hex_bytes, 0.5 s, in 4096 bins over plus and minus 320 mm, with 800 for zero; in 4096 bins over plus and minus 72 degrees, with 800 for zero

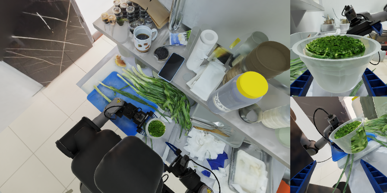R 94 873 -33, -68 10 72, 66 50 56, 102. L 61 899 82, 81 7 -58, -58 0 -82, 90. Camera 1014, 0 95 31, 100 0 0

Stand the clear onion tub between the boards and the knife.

8B88C689977A6EE54C00280080080080080080083F
